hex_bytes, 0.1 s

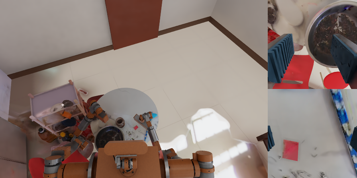R 49 1408 519, 6 99 16, 77 5 -64, 88. L -302 1210 497, -1 100 0, 81 0 -58, 43. Camera 1470, -2 83 55, 100 2 0

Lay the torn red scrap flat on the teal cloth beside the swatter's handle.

77878485C7E2786872000800800800800800800854
